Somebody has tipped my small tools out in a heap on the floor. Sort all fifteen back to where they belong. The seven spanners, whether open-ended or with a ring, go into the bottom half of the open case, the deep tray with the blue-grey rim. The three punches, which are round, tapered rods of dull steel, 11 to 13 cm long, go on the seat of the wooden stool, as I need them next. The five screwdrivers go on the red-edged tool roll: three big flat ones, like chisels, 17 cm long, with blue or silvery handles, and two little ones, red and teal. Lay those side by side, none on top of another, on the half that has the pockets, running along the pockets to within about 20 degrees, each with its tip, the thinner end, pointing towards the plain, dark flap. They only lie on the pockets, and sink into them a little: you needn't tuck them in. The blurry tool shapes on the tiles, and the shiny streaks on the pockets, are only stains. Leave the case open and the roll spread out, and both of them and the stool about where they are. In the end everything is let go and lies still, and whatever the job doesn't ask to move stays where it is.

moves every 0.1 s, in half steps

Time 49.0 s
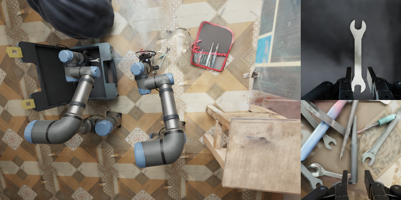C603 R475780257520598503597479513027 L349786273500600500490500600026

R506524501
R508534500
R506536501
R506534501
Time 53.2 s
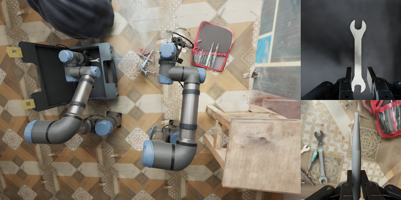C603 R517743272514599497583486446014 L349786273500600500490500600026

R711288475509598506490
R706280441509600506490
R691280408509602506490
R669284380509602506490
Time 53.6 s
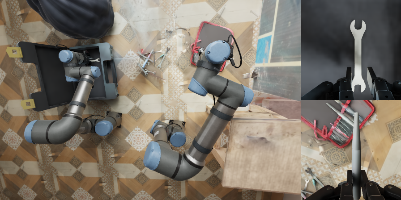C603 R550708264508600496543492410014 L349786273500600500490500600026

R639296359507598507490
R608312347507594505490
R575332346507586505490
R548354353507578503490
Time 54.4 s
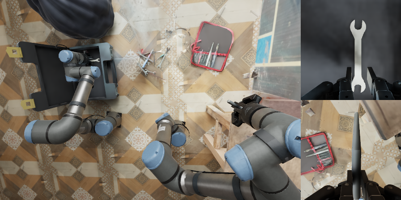C603 R573654216500600500449500414014 L349786273500600500490500600026

R498484480500510500490
R501496494
hold
hold
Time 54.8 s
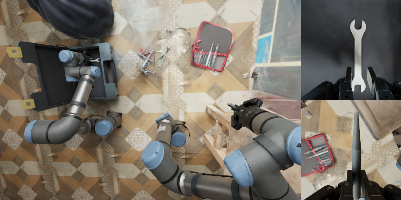C603 R573652214500600500446500416014 L349786273500600500490500600026

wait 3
R515502493500508500490
R550508474500530500490
R593514444500558500490
R629520412500584500490
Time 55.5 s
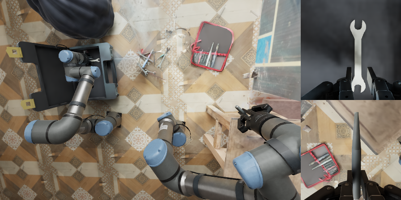C603 R581654210500600500434500425014 L349786273500600500490500600026

R642522385500596500490
R640524367500602500490
R619522365500594500490
R592518381500580500490
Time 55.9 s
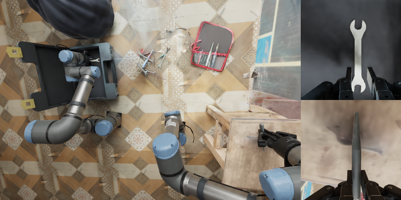C603 R607658185500600500402500483014 L349786273500600500490500600026

R555512417500552500490
R525506460500524500490
R504502491
hold
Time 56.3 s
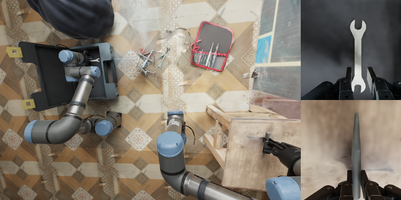C603 R612659178500600500400500499014 L349786273500600500490500600026

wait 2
R500508500
R500514500
R500518500
R500514500
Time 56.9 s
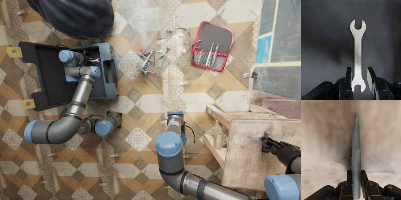C603 R612662178500600500400500499014 L349786273500600500490500600026

R500512500
R500506500500500498514
R500502500500500498510
R498500500500500500510
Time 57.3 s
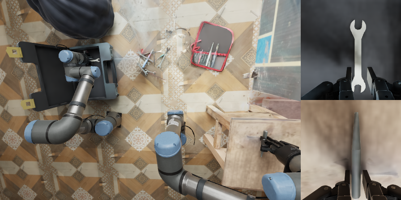C603 R613663178500600500400500499023 L349786273500600500490500600026

hold
hold
hold
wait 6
R500488500
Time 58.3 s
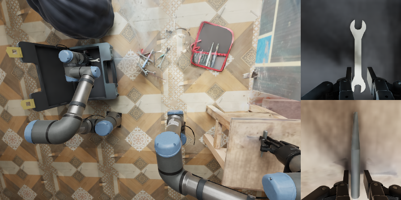C603 R612663178500600500400500499024 L349786273500600500490500600026

R500476500
R500466500
R500472500
R500484500
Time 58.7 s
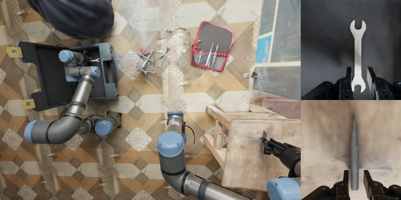C603 R612658178500600500400500499024 L349786273500600500490500600026

R500494500
hold
hold
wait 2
L535468509500506500500
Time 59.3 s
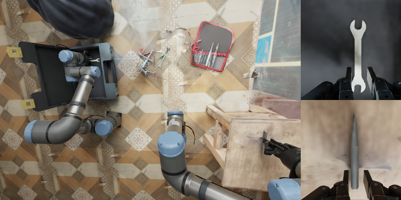C603 R612657178500600500400500499024 L349786273500600500490500600026

L614396518500516500500
L685330515500526500500
L673338499500526502500
L594412493500514502500
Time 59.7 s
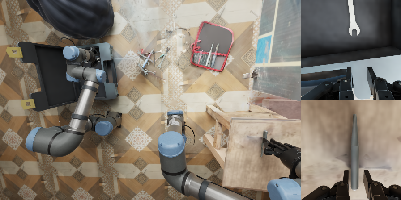C603 R612657178500600500400500499024 L375762274500600500504500600026

L526476497
hold
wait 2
L516502507500504500500
L562512522499512506500
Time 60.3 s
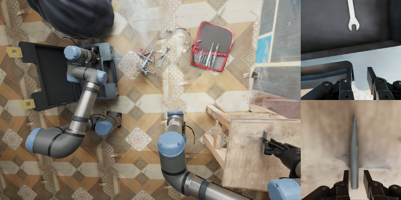C603 R612657178500600500400500499024 L378760275499600500506500600026

L629526541498524513500
L694540548500532520500
L739550541503540524500
L770554522505544525500
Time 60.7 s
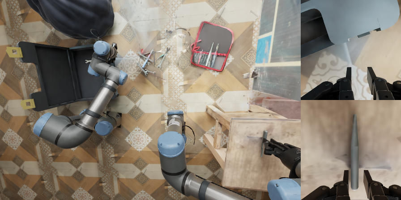C603 R612657178500600500400500499024 L413767282487599502526502597026

L776556501509544525500
L755552479511540522500
L707544466511532516500
L637528470506522511500
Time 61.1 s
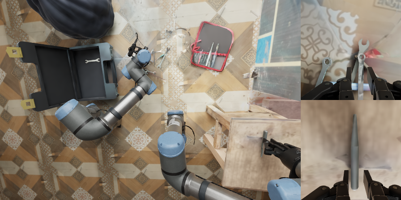C603 R612657178500600500400500499024 L452775280477597511546501589026

L562512483503510504500
L517502494
hold
hold
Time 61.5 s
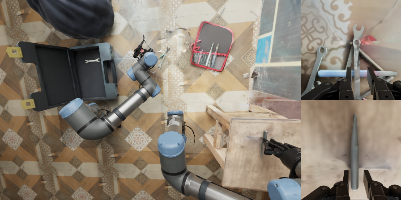C603 R612657178500600500400500499024 L460777278476596514550500587026

hold
L494510501496500493500
L491522504491500486500
L487528507488500480500
L487530507487500478500
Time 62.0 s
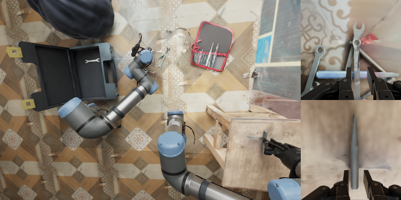C603 R612657178500600500400500499024 L459780279484598509550500587026

L487532505487500478500
L485532505488500480500
L490532502491500487500
L494532501497500495500
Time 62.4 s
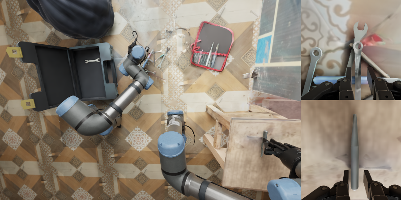C603 R612657178500600500400500499024 L457784280495600503550500587026

L498532500
L496528501
L498520498
L498512498498500502475
